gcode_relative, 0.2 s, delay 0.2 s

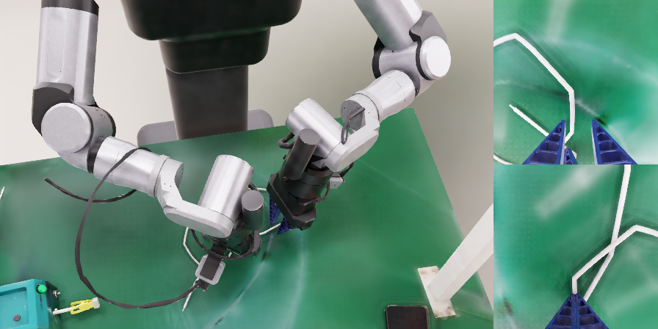R 344 -25 17, -4 3 -100, -59 -81 0, 3. L 324 71 43, 9 -21 -97, 94 35 1, 25. Camera 804 -78 1123, -50 9 -86, 17 99 0

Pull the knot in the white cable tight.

T1 G91 G1 X0.2 Y-0.1 Z1.3 A0.0 B0.0 C0.0 S0.0
T2 G91 G1 X-10.1 Y-14.7 Z-1.2 A-0.2 B-0.1 C9.7 S25.5
